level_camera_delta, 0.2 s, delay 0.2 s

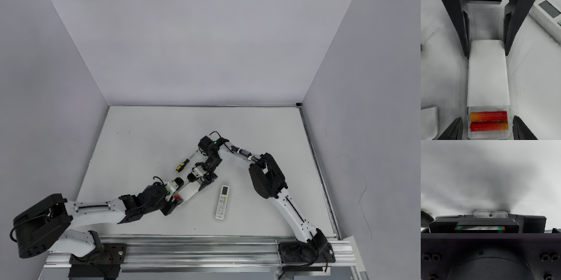R -61 948 398, -56 66 -50, 68 3 -73, 54. L -143 914 326, 52 73 45, 67 -2 -74, 51. Camera 964, 0 83 56, 100 0 0

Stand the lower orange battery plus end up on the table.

R502502501500501499459 L499509497498499503501
